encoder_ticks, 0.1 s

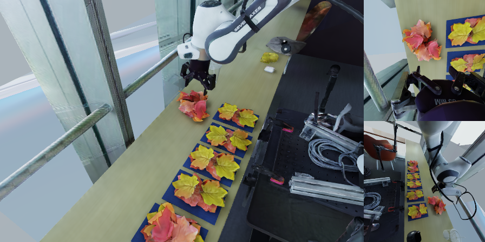R joints -12 33 9 -107 -10 147 -81, 668 -45 162, 11 -3 -99, -99 9 -11, 90. Camera 345 637 682, 37 -64 -68, -87 -50 0
1911,2426,2151,834,1931,3725,1122,90

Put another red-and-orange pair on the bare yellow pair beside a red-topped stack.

1886,2435,2172,854,1954,3700,1082,90
